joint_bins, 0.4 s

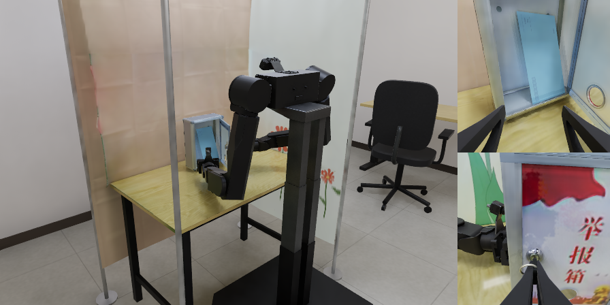R joints -18 34 45 -84 -27 32 -17, 507 -58 149, 40 92 -1, 92 -40 2, 3. L joints 3 -10 -20 78 8 -13 14, 566 72 89, 86 -51 1, -51 -86 0, 64. Torso joints 40. Base. Camera -774 1047 737, 72 -60 -34, -64 -77 0

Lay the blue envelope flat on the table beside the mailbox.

128 128 128 128 128 128 128 0 138 136 125 116 124 131 119 162 128 128 128 128
